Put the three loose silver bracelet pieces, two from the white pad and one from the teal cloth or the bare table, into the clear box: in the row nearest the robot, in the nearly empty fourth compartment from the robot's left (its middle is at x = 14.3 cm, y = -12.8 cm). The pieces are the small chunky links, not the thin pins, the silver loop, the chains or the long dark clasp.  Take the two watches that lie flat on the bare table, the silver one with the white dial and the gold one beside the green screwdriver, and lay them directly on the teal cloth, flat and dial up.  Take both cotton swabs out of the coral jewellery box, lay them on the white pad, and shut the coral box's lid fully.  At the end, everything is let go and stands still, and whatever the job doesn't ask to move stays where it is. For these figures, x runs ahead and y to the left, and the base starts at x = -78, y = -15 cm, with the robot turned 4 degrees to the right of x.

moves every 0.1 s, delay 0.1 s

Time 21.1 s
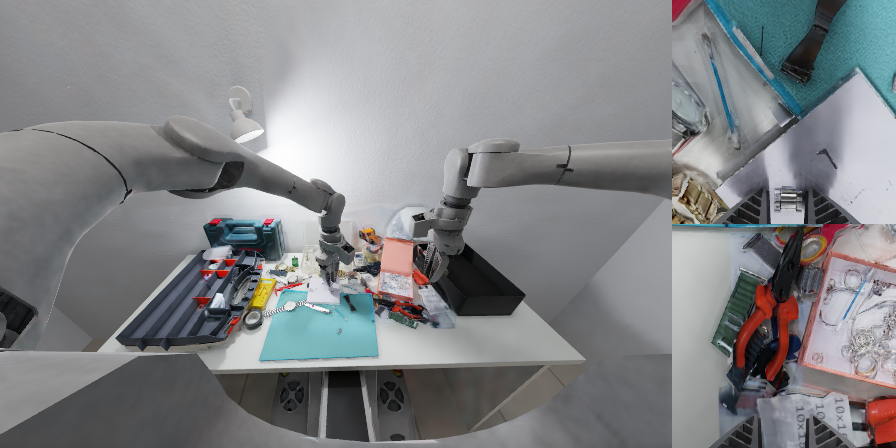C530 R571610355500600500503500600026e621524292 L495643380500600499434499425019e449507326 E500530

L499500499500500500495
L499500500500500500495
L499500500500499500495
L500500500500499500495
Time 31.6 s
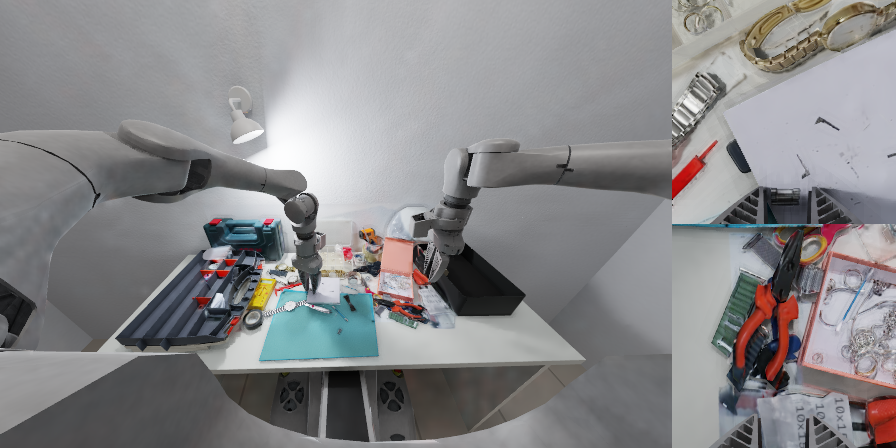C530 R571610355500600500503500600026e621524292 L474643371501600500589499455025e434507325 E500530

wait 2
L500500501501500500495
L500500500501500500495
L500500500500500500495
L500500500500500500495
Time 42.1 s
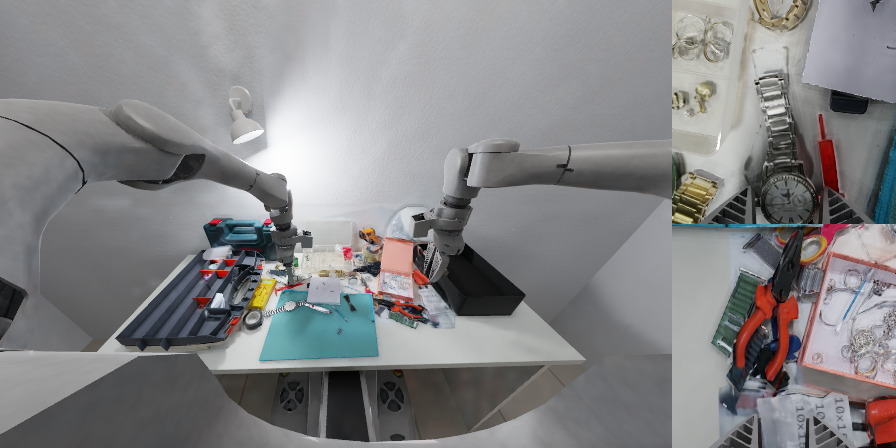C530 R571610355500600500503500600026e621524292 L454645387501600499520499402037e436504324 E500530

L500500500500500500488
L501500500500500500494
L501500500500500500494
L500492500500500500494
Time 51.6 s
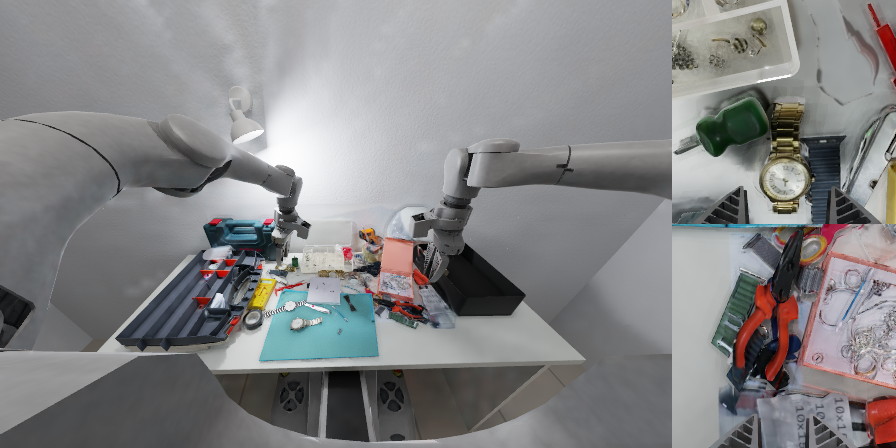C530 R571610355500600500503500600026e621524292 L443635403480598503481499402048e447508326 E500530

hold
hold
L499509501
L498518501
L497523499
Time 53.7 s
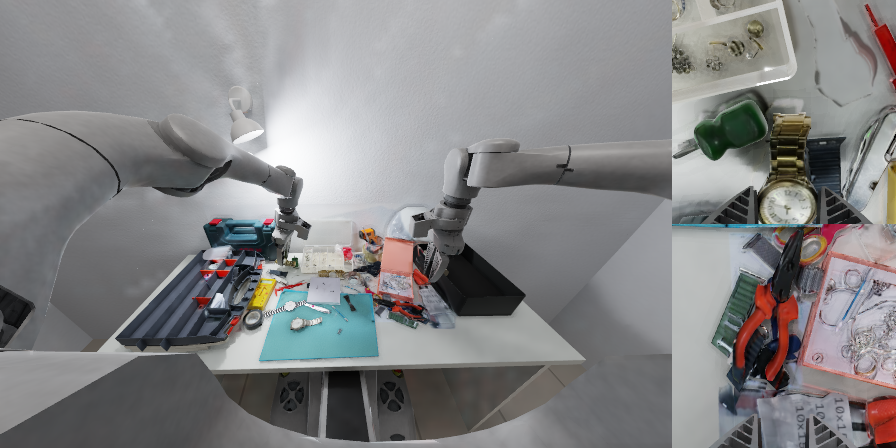C530 R571610355500600500503500600026e621524292 L443634404480598503480499402036e447508326 E500530

L501497499
L501498499
hold
hold
hold
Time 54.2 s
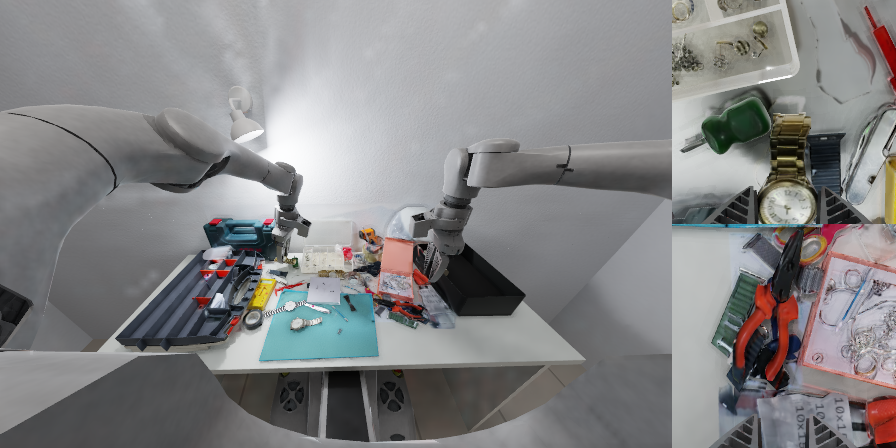C530 R571610355500600500503500600026e621524292 L443633404480598503480499402036e447506325 E500530

hold
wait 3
L504495490
L510490480500498500500
L512492474500497500500
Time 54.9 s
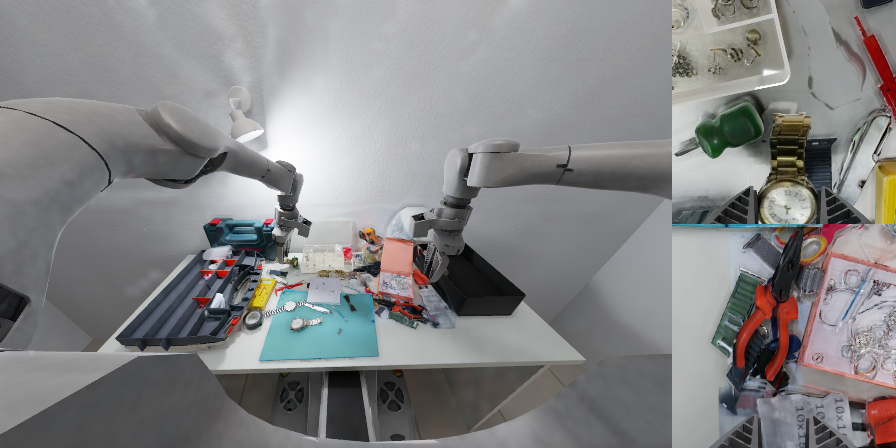C530 R571610355500600500503500600026e621524292 L445631400480598502482499402036e446503325 E500530

L512496471500497500500
L513498469500498500500
L513498468501498500500
L513498468501497501500
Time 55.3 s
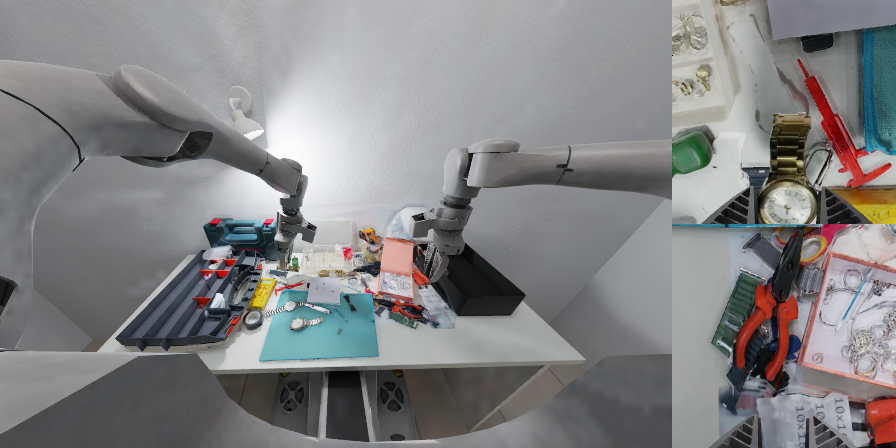C530 R571610355500600500503500600026e621524292 L450630388480598501486499401036e442495322 E500530

L513498467500497501500
L507499481
L507500481501498500500
L511500473501497500500
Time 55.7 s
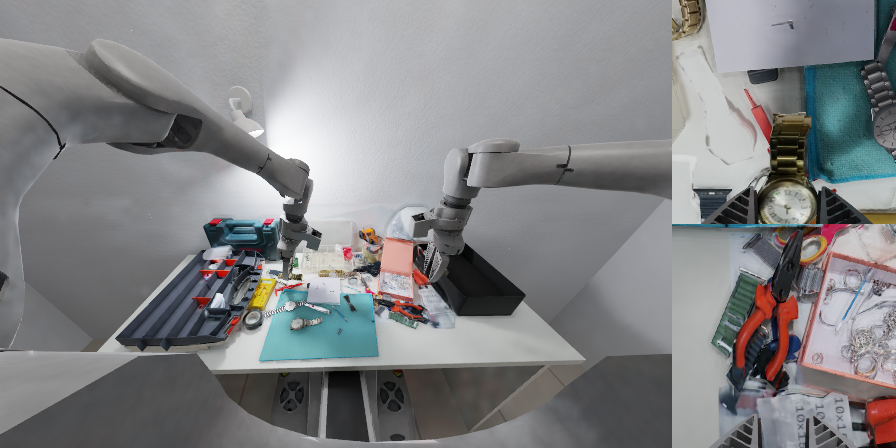C530 R571610355500600500503500600026e621524292 L455630377480598501490499401036e440490320 E500530

L513500466500498500500
L506500481e492500499
L506500481500498501500e492502500
L509502473500497501500
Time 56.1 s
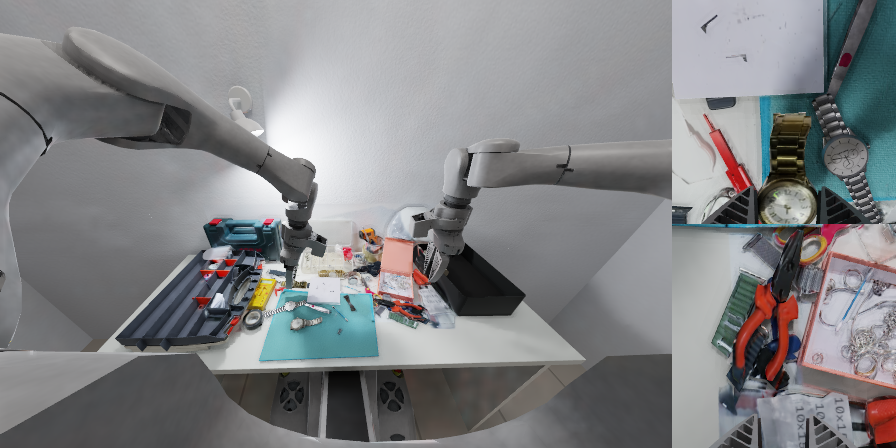C530 R571610355500600500503500600026e621524292 L460629367480598501493500400036e438488319 E500530

L512503464499497500500
L505503478
L505503479500499501500
L511502471500498501500
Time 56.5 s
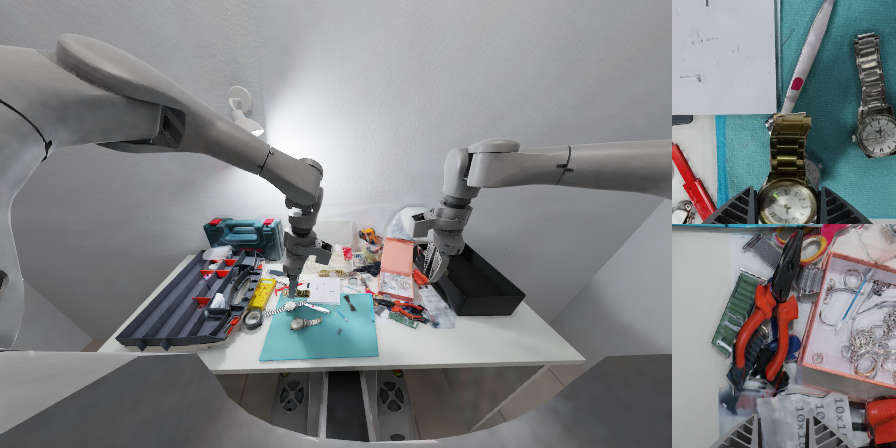C530 R571610355500600500503500600026e621524292 L464629357480598500497499400036e436488319 E500530

L512503464499497500500e504499500
L505504478e508493498
L507500483501500501500
L514499475501499500500
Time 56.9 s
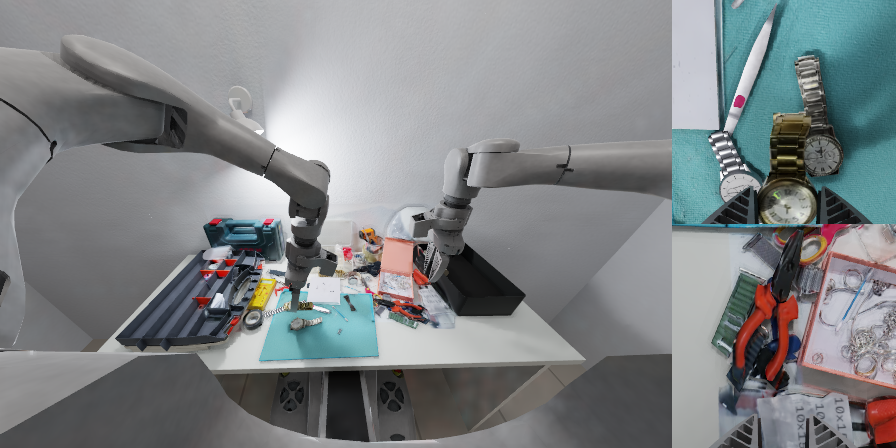C530 R571610355500600500503500600026e621524292 L467629346480598498502498400036e437488319 E500530

L513502466500498501500
L505503479e512493498
L505506480500499501500e518488497
L514504477502498499500
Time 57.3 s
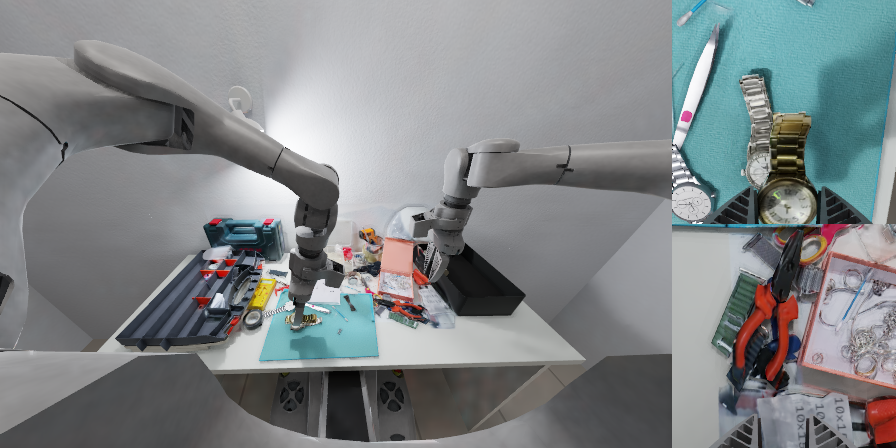C530 R571610355500600500503500600026e621524292 L471630334479598497505498400036e439488320 E500530

L514505475
L507504486e519488495
L502511495e518492496
L502515499
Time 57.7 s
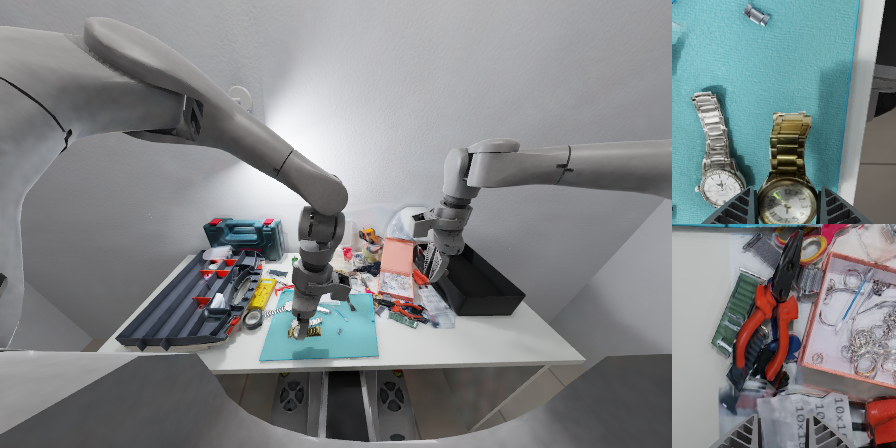C530 R571610355500600500503500600026e621524292 L474632327480598497507499400036e445485319 E500530

L501515496
L499514496
L499513497e508503501
L499512499e510502500
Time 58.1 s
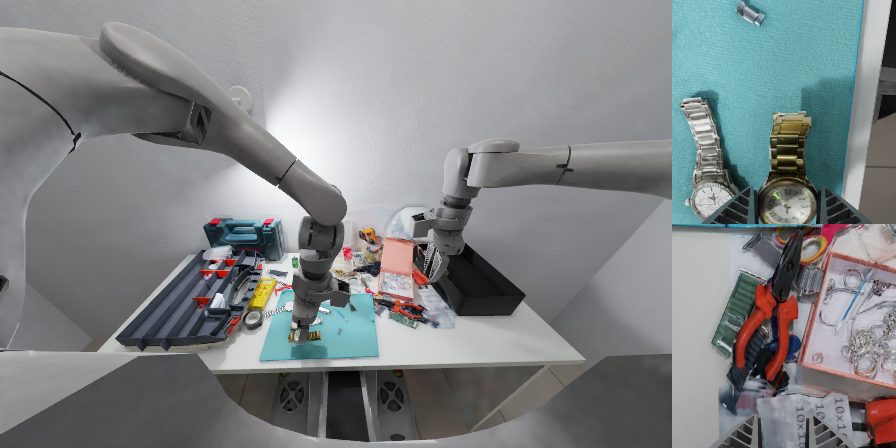C530 R571610355500600500503500600026e621524292 L473637326480598498507499400036e448486319 E500530

L502508502
L501507503
L500508502
L500509502
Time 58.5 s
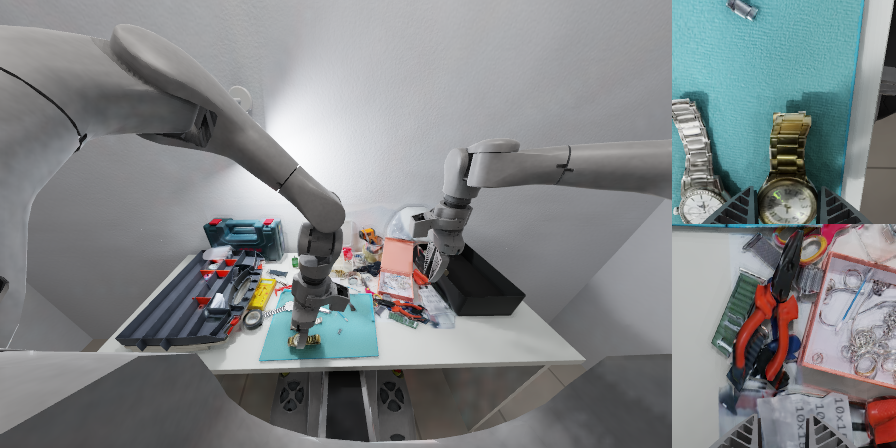C530 R571610355500600500503500600026e621524292 L473640325480598497507499400036e450487320 E500530

L500508503
L500505502501500500514
L501503502501500500514
L501502501500500500509
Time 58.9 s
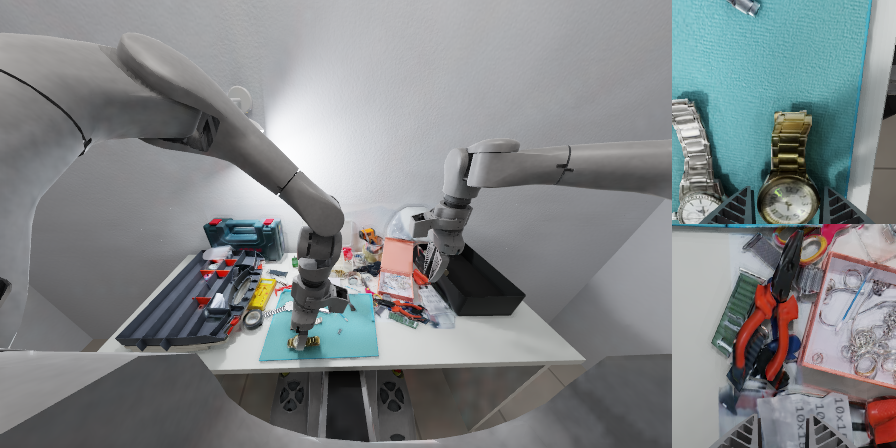C530 R571610355500600500503500600026e621524292 L473642326480598498507499400044e450488320 E500530

L501502500
L501502499
L501502499
hold
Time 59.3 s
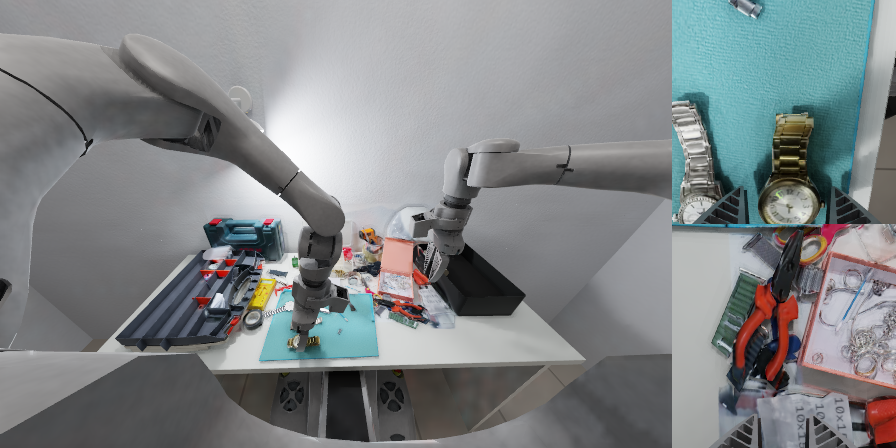C530 R571610355500600500503500600026e621524292 L473642326480598498508499400048e450489320 E500530

hold
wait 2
R489503497500502500500 L502493501
R478507493500503500500 L503485501
R470510489500504500500 L503473501
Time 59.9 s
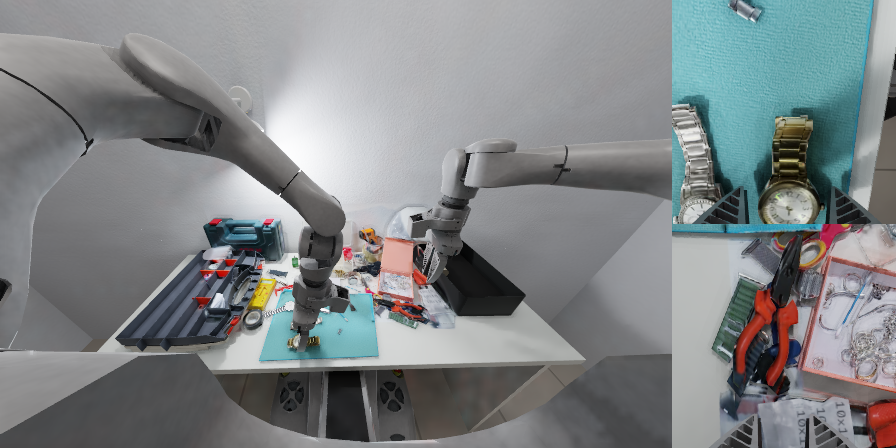C530 R568611355500600501505499600026e620524294 L474641326480598498507499400048e450487320 E500530

R467511487500504500500e485497520 L500466501
R469512487500504500500e484496521 L499466503
R470507492501504499500 L487473506500500498500
R468508492500504499500 L475479510500501496500e462478485
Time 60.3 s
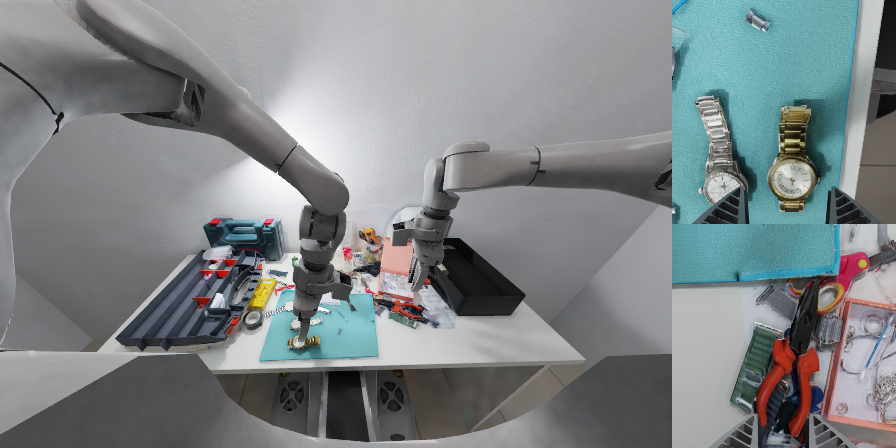C530 R555615351499600501511499599026e615524301 L474630327481598498507499400048e447480316 E500530

R468513486499504499500 L470481513501500495500e457480482
R469510491501504499500 L474482514501500494500
R467505497502505499500e471476523 L472485514501500494500
R466506496502505499500e470483522 L472487513500500494500
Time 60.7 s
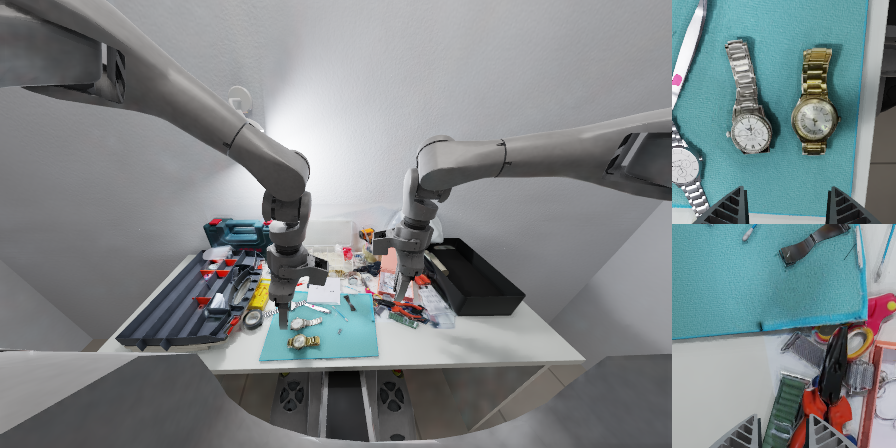C530 R543620344499600499517502598026e606521310 L462624332486599498505499400048e431474310 E500530

R464506497503504499500 L472487513500500494500
R466507495502504499500 L472486514501500494500
R469511490500504499500 L474486514501500494500
R469511491500503500500e473487512 L475486515501500494500
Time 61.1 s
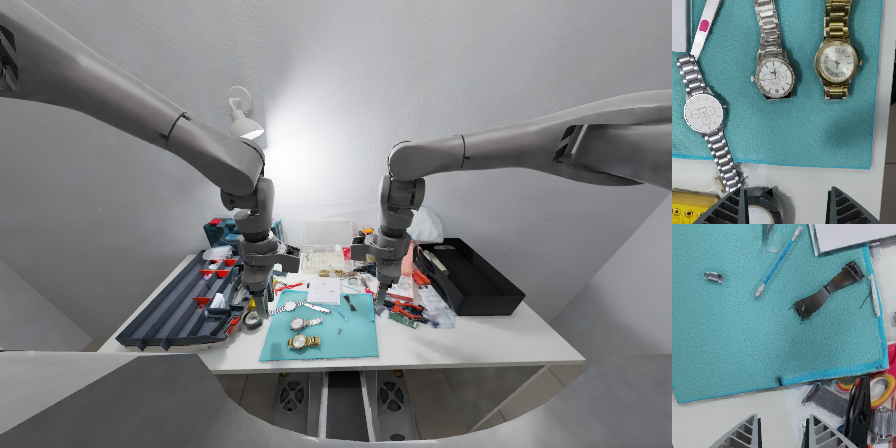C530 R529622341500600501525499597026e594518317 L448620336493600498504498400048e415472301 E500530

R466511491500504500500e471479511 L473485516502500494500
R464505497502504500500 L474485517502500494500
R465507497502504500500 L488489512502500496500e477506482
R468508494501504500500 L499493508e485508491
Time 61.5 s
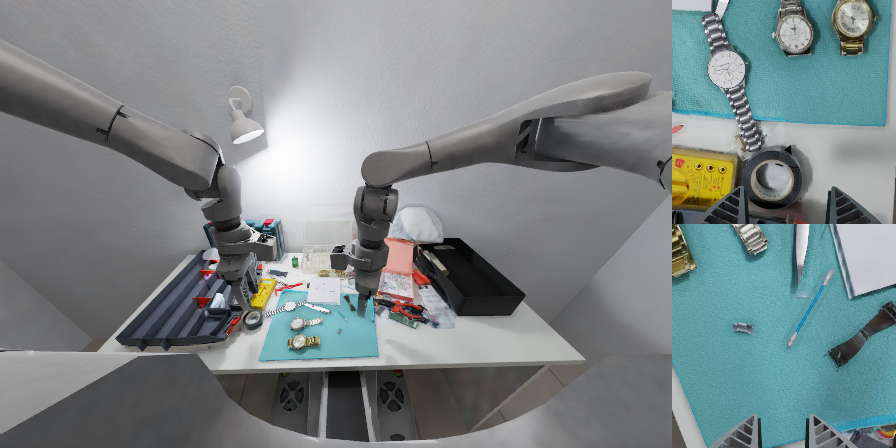C530 R516627337500600499531501595026e583513322 L437616341500600498503499400048e404471292 E500530

R473507494501503500500e474488505
R479506496501502500500e479487503 L499500498
R484506499
R490510499501501500500
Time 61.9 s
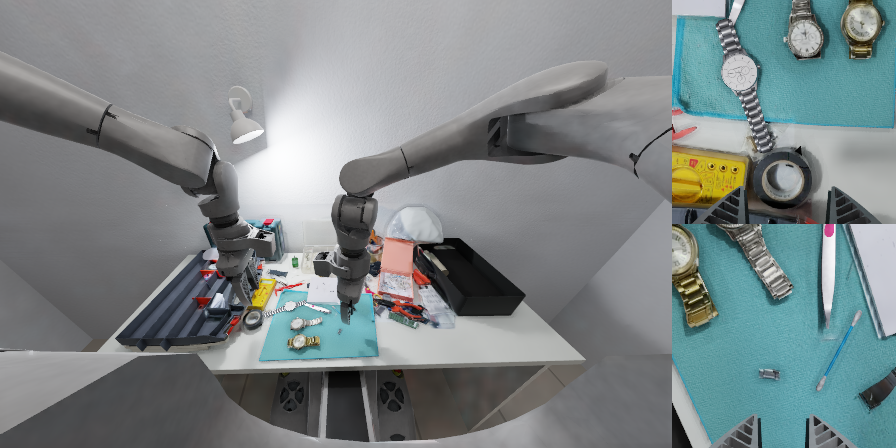C530 R506630334500600500535500594026e574511324 L438615342501600499503499400048e401473290 E500530

R493511498 Le493506498
R494509497 Le493507498
R496508498 L500502497
R497507498500501500500
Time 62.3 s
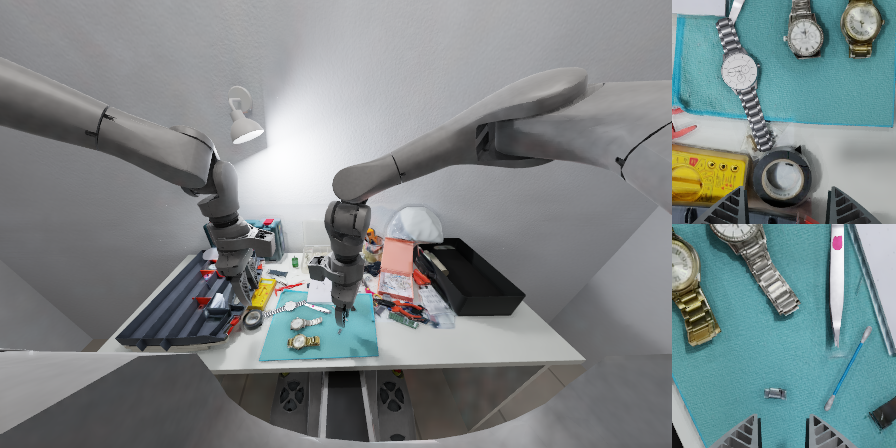C530 R503633334500600501535499594026e571512325 L437615342501600499503499400048e399474290 E500530

R497507499
R496507498
R496507498
R498505499
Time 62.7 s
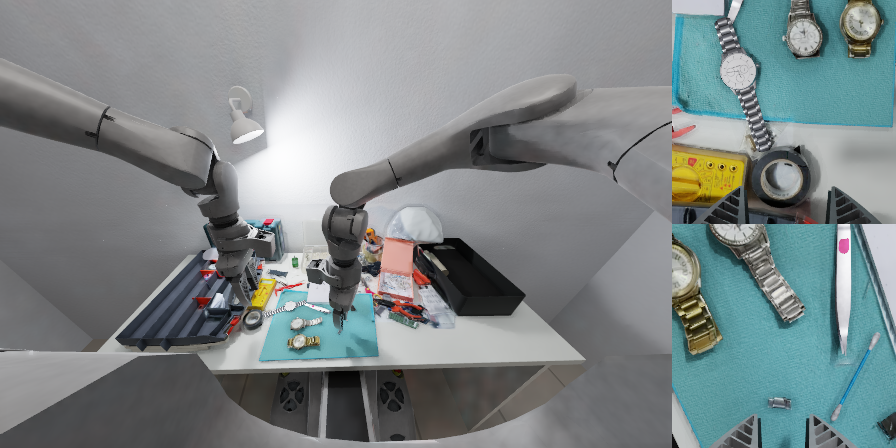C530 R502635333500600501536499593026e570514325 L437615342501600499503499400048e399474290 E500530

R500503499 Le495505499
R500501500 Le496504499
hold
hold
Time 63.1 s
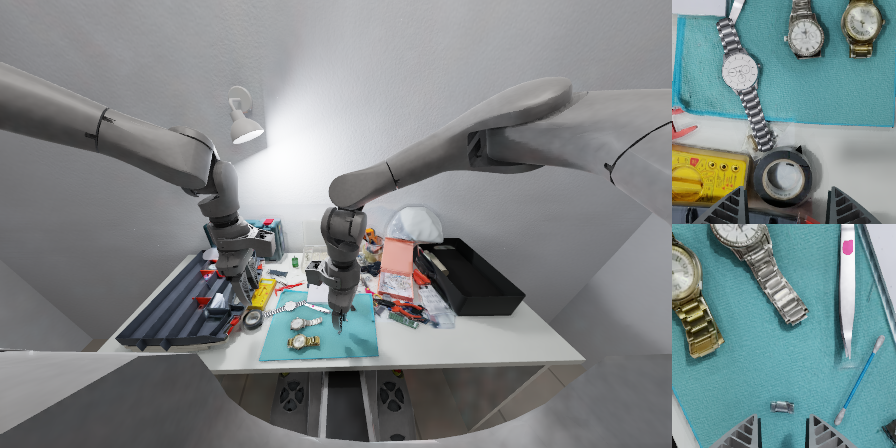C530 R501636333500600501536499593026e569514325 L437615342501600500503500400048e398475289 E500530

hold
hold
R500508500500502500500
R500513500
R499514499
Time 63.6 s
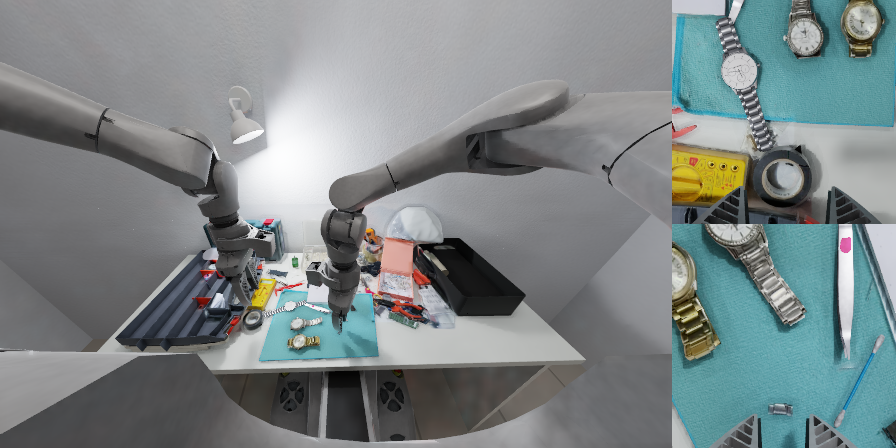C530 R501638333500600501537499593026e569515325 L437615342501600500503500400048e398475289 E500530

R499511500
R499508500
R499507500
R500507501
